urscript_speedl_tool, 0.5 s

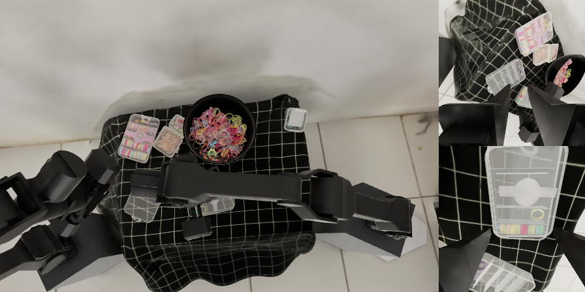R -67 802 83, 1 100 -4, 23 -4 -97, 86. L -241 687 98, 33 89 30, 61 -45 66, 24. Camera 829, 0 96 27, 100 0 0

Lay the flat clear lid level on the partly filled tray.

speedl(in_tool([-0.022, 0.038, -0.095, 0.05, -0.19, -0.01]), a=5) # right
rq_move(0) # right
speedl(in_tool([0.000, 0.000, 0.000, 0.00, 0.00, 0.00]), a=5) # left
rq_move(184) # left
